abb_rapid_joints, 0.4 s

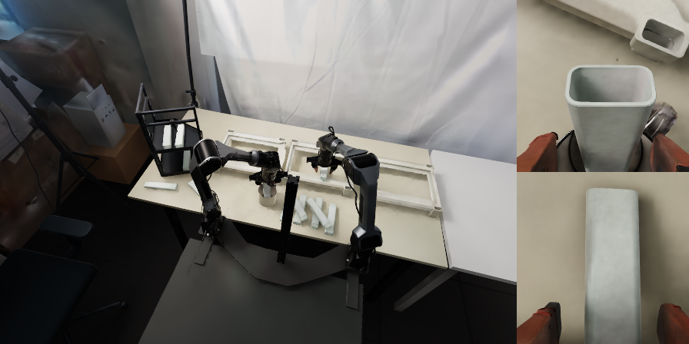R joints 30 118 -84 -10 54 34, 385 -123 62, 18 -9 -98, 0 -100 9, 58. L joints -53 87 -50 21 56 -90, 207 120 110, 31 15 -94, 39 -92 -1, 54. Camera -542 -38 1048, 64 17 -75, 25 -97 0
T_ROB_R: MoveAbsJ [30.3,118.5,-83.9,-10.2,54.1,34.1], vmax, fine, tool0;
T_ROB_R: g_MoveTo 58.2;
T_ROB_L: MoveAbsJ [-53.1,87.0,-50.1,21.1,56.1,-90.2], vmax, fine, tool0;
T_ROB_L: g_MoveTo 53.6;

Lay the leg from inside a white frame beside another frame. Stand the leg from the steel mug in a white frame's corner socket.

T_ROB_R: MoveAbsJ [30.0,119.4,-82.5,-10.4,50.8,34.4], vmax, fine, tool0;
T_ROB_R: g_MoveTo 0.0;
T_ROB_L: MoveAbsJ [-51.9,89.0,-48.4,21.9,52.0,-91.8], vmax, fine, tool0;
T_ROB_L: g_MoveTo 0.0;
